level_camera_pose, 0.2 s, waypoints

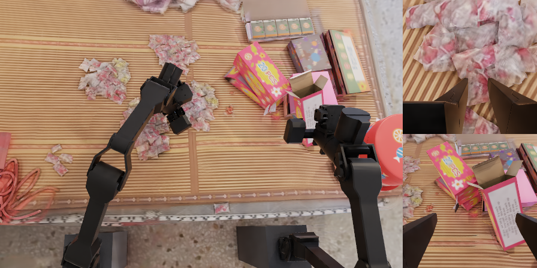R 388 757 280, -4 69 72, 100 1 4, 86. L 32 997 379, 31 94 16, 49 -2 -87, 21. Camera 1012, 11 95 28, 99 -12 0
R597689320496569572600501504086 L508749345531594516549498413021

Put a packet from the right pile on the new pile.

R597689320496569573600501505086 L508749345531594516549498413015
